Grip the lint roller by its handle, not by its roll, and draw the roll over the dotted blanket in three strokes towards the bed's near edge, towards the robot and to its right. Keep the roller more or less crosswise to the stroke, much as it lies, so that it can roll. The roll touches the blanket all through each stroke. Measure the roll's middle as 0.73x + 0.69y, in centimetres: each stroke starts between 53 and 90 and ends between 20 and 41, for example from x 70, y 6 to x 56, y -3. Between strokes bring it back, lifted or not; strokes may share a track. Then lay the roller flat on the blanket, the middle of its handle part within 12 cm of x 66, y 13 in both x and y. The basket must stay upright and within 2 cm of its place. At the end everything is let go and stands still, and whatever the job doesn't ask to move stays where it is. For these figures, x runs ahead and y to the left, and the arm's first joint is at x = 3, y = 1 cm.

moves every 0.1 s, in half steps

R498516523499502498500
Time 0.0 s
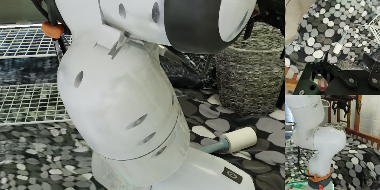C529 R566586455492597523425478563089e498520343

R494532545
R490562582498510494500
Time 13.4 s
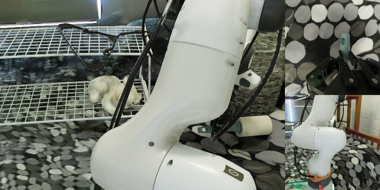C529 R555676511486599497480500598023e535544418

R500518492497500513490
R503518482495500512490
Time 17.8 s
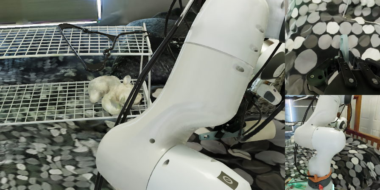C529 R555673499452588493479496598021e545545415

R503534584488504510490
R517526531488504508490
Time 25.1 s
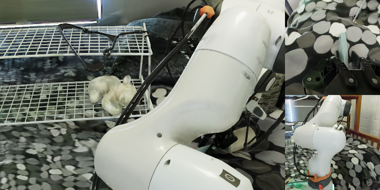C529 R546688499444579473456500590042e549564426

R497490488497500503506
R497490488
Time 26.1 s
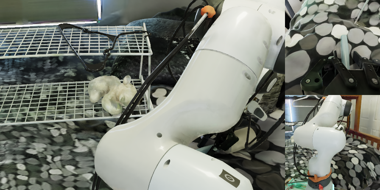C529 R546688497443577471456501590048e550564426

R500414500511500480540
R501392498519500464531
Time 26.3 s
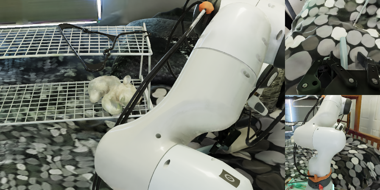C529 R546684497445578472455501590066e549561425

R502388493527500449523
R503392487530500438513
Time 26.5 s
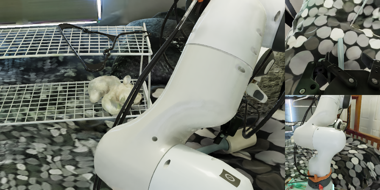C529 R547674499455587478456500590087e543549419

R500400477531498433500
R502406470533500431500
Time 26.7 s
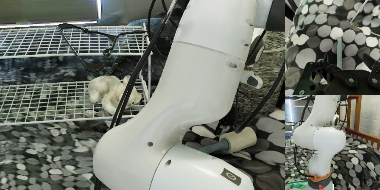C529 R546667499469594484456500590089e536539413

R507416467530500438500
R510420468527500447500
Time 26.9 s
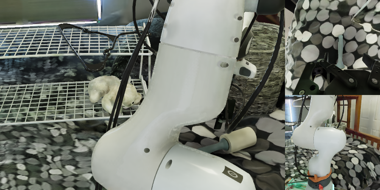C529 R546661497484598490456501590089e529532406

R511432472522500461500
R511442480519500470500
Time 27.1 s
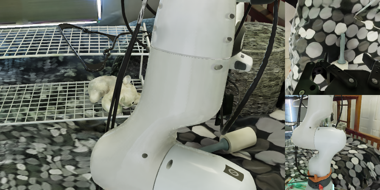C529 R547658494492599494456502590089e525528401

R510462491514500482500
R509478502511500489500
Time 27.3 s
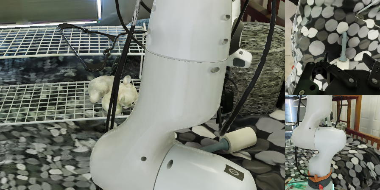C529 R547654492497600496456502590089e522525397

R507488510509498493500
R506494515507498494500
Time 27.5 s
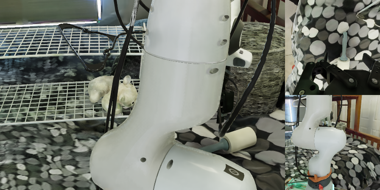C529 R547653491498600497456502590089e522524396

R505494517507498494500
R505494519507498494500
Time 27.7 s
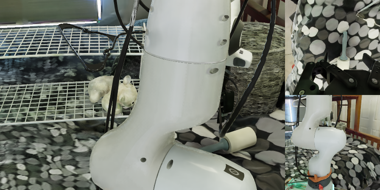C529 R548653492498600497456502590089e522524396

R502494516505498496500
R501496510
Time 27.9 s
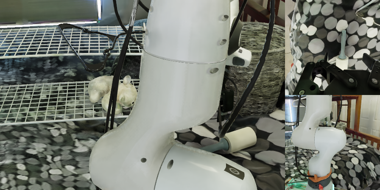C529 R548653493500600499456500590089e521524396

R501498504
hold
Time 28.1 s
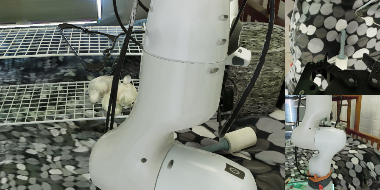C529 R548653493500600500456500590089e521524396

hold
hold
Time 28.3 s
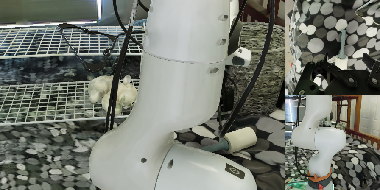C529 R548653493500600500456500590089e521524396

hold
hold
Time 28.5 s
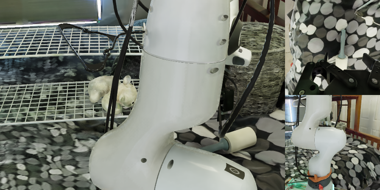C529 R548653493500600500456500590089e521524396

hold
hold
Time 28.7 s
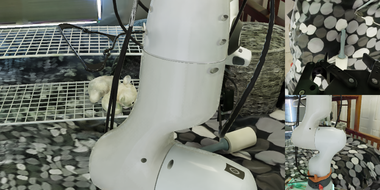C529 R548653493500600500456500590089e521524396

hold
hold
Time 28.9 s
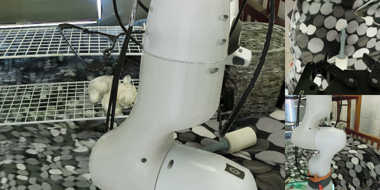C529 R548653493500600500456500590089e521524396

hold
hold
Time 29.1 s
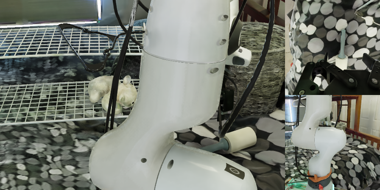C529 R548653493500600500456500590089e521524396

hold
hold
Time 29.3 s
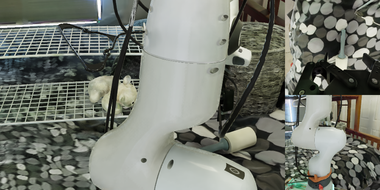C529 R548653493500600500456500590089e521524396

done
